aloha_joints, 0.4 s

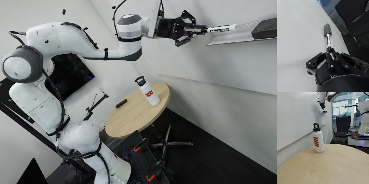R joints 48 1 -49 -116 -71 128 -25, 649 -169 458, 42 -77 -49, -71 6 -70, 17. Camera 269 -598 598, 12 92 -37, 77 -32 -55
[0.830, 0.015, -0.863, -2.017, -1.232, 2.239, -0.441, 0.19]

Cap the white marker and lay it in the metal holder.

[0.832, 0.013, -0.861, -2.023, -1.234, 2.232, -0.438, 0.01]
